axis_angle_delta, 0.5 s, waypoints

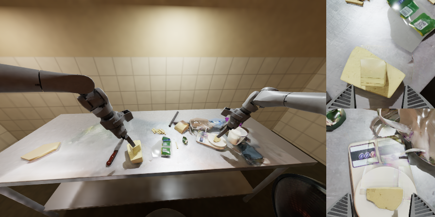R 577 -440 124, 20 24 -95, 77 -64 0, 89. L 460 220 181, 19 -18 -96, -68 -73 0, 74. Base. Camera 48 24 658, 86 -3 -50, -3 -100 0

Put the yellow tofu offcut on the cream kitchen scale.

right position: -0.1 -0.2 0.4; rotation: -0.33 -0.28 -0.90 0.2; gripper: 9.0
left position: 0.0 0.0 0.0; rotation: 0.63 0.12 -0.77 0.1; gripper: 7.5
base: 0.0 0.0 0.0
